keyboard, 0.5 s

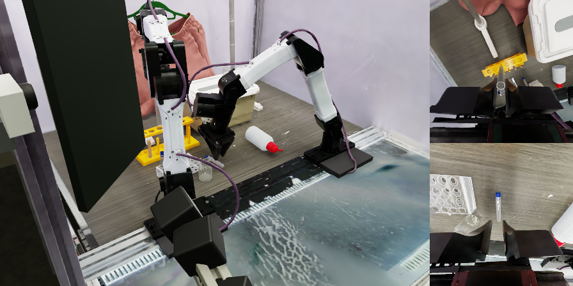R 9 675 1042, -25 94 24, 71 1 70, 26. L -197 465 1148, -14 85 51, 97 0 25, 18. Camera 723, 0 52 85, 100 0 0

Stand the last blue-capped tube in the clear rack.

R> d2 f14 l1 x1 L> d1 f11 x14
